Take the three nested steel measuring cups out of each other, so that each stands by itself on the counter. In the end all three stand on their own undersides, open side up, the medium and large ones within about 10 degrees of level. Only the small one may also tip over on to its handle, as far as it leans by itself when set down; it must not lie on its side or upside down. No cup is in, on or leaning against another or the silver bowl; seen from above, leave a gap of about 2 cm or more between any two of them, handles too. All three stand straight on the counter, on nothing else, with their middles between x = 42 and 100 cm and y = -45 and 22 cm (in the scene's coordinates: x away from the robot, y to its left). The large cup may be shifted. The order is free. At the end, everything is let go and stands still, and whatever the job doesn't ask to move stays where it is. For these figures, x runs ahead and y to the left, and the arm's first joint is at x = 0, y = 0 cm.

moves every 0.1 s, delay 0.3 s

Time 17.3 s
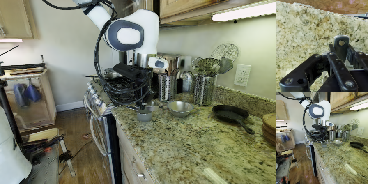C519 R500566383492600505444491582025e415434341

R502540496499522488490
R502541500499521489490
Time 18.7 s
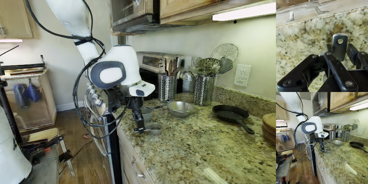C519 R499590378515599503478500598037e424439348

R501460501500505503500
R498442500499510507500
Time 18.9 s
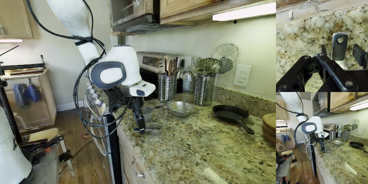C519 R500590379515599503479500598051e424439348

R490438516499514509500
R483440533499516511500
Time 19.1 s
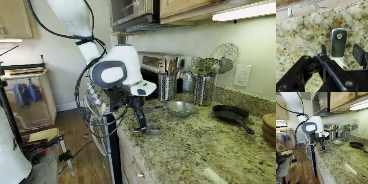C519 R501588379515599504480500598051e423438348

R478461543499515510500
R477481547499514510500
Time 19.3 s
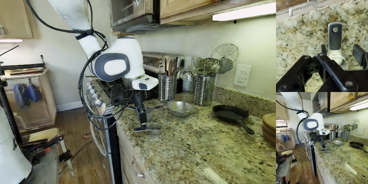C519 R502582380512599503486499599051e420436345

R478496546499513510500
R484502532498509508500
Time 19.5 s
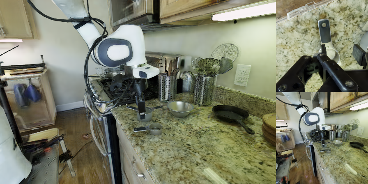C519 R501573385508600502494498600051e415434343

R487504530498509508500
R489504529499509507500
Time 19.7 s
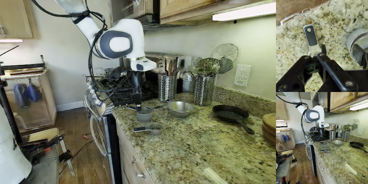C519 R497569393504600502501498600051e413434343

R489503530499509507500
R489503528499508507500
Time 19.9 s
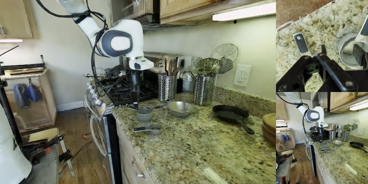C519 R495569399501600502506498600051e414435345

R491502521499506506500
R493501517499505505500
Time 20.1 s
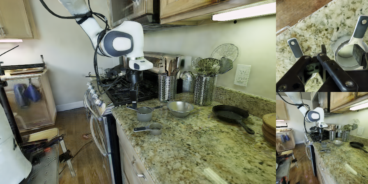C519 R493570403498600502511498599051e415435347

R494500514499504505500
R493500513499503504500
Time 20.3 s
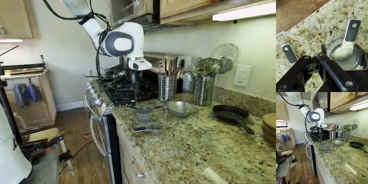C519 R492571407496600503514498599051e416436349

R493500512499503504500
R493500511499503504500
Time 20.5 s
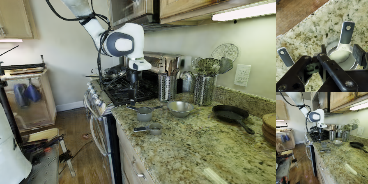C519 R492571410494600503517498599051e417437350

R493499510499503504500
R493499510499503504500
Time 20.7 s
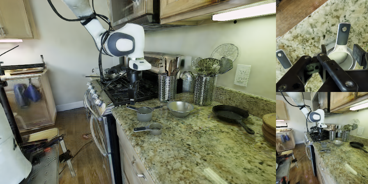C519 R491571412494600503518498598051e418437351

R494499508499502504500
R494499505499502503500
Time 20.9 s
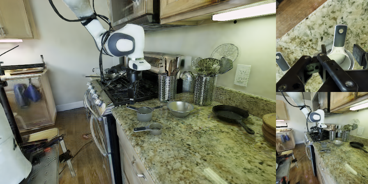C519 R491571413493600503520498598051e418438352

R495499502
R495499501
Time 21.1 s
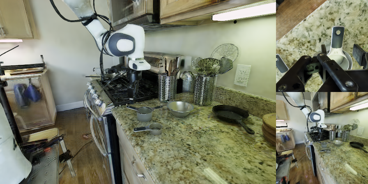C519 R490571415492600503521498598051e419438353

R495498501
R495498501
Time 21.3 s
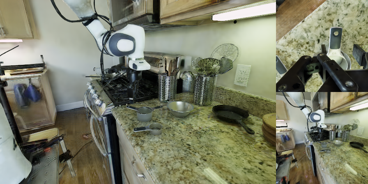C519 R490572416492600504522498598051e419438353

R496498501
R498499500
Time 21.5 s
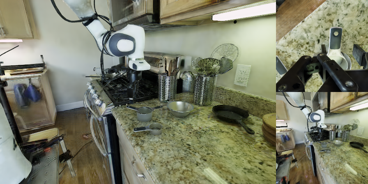C519 R490572416491600503522499598051e419438353

hold
hold
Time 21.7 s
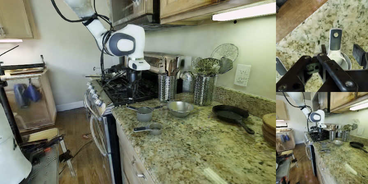C519 R489571416490599503522499598051e419438353

hold
hold
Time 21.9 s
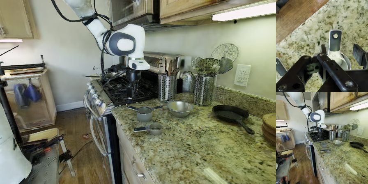C519 R489571416490599503522500597051e419438353

R500509499500499500500
R499518500499499501500
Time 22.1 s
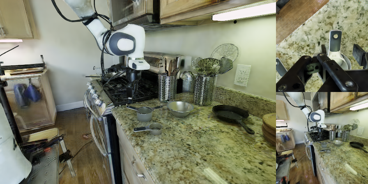C519 R489571416489599503522500597051e419438353

R499524500
R500527501499498500500
R501525503
R502522504
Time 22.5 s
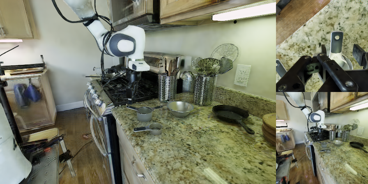C519 R488573415488599502522501597051e420439354

R502517504502498498500
R503513504502498498500
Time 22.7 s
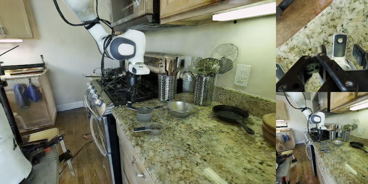C519 R487577415487599500522502597051e421440356

R503508503502498498500
R503504503502498498500
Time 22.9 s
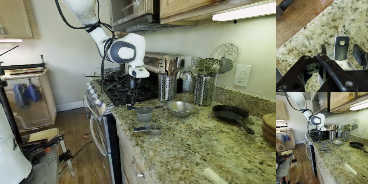C519 R487580415487599500522503597051e423441358

R503502503502498498460
R502501503502497498460
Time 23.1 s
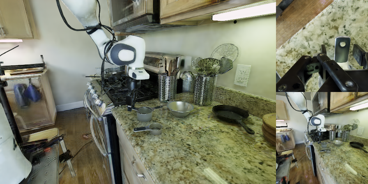C519 R487582415487599500523503597051e423442358

R502501503502497498460
R502501503502497498463
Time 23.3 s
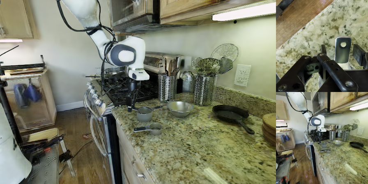C519 R487583415487599500523503597050e424442359

R500494500502498499473
R497486497501499499475
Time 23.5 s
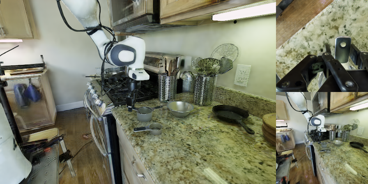C519 R487583415488599500522503597033e424442359

R496472496501499500475
R495458496501499500475
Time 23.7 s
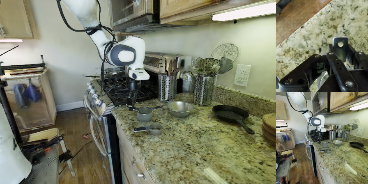C519 R488583416488599500521502598026e424442359

R496447499
R498442501
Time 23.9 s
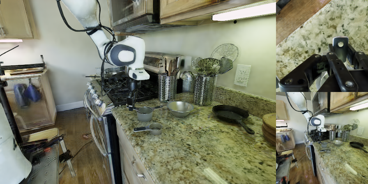C519 R488582416489599501521502598026e423442358

R498456499
R498472496
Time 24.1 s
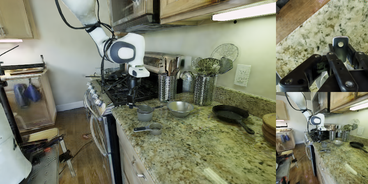C519 R488578417489599502521500598026e422440357

R497487493
R497494492497500500490
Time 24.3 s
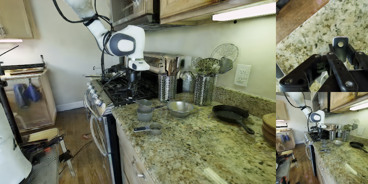C519 R488570418489599503520499598026e419438354

R497496492497501500490
R498496494
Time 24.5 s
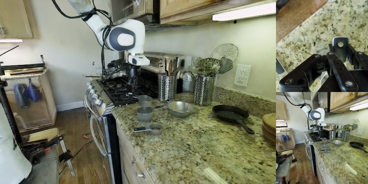C519 R488566419489599504520498598026e417437352

R499495496
R499496497
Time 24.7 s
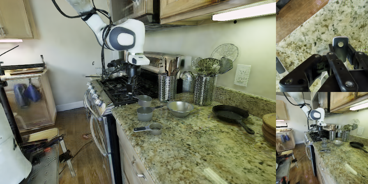C519 R488566418488599503520499598026e417437352

R499497498
R500499498
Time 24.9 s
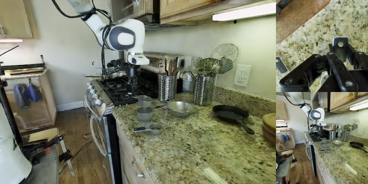C519 R488566418488599502520500598026e417437352

R500500499
R499501499
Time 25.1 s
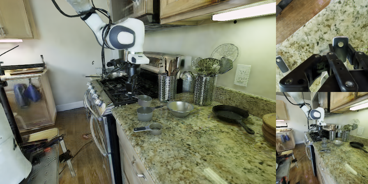C519 R488565417489599502521501598026e417437352

R500501499
R500501499
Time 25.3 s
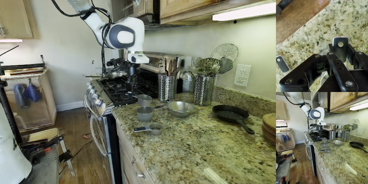C519 R488565417489599502521501598026e416437351

hold
hold
